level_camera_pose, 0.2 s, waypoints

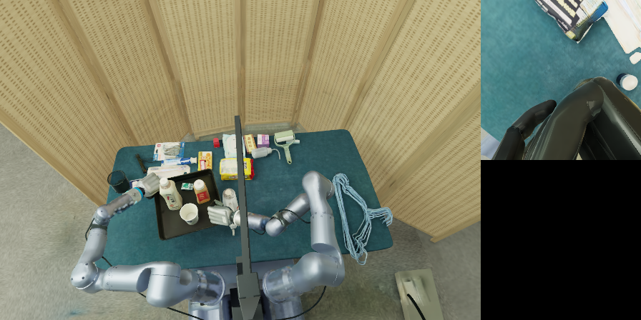R -102 1150 469, 3 90 44, -100 2 3, 3, tips -7 100 112, -23 111 142, -25 78 87, -35 84 69, -49 88 54. L -408 1150 548, -11 99 11, 59 -3 80, 10, tips -13 88 122, 0 102 155, 12 71 98, 28 78 86, 43 81 74. Camera 1336, -2 85 53, 100 2 0
R475787367503590544400502503003t500500500i500500500m500500500r500500500l500500500 L398788387489599511559497580010t500500500i500500500m500500500r500500500l500500500

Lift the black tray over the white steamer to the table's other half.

R468796363503590544400502502000t500500501 L391796382490599511557497582000
